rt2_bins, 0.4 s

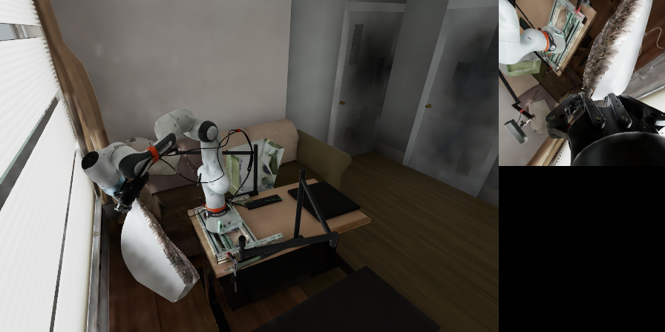R -159 415 656, 34 -29 -89, -58 68 -44, 34. Camera -1260 355 1362, 81 -37 -46, -42 -91 0

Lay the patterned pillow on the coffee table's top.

0 91 122 120 128 132 118 254
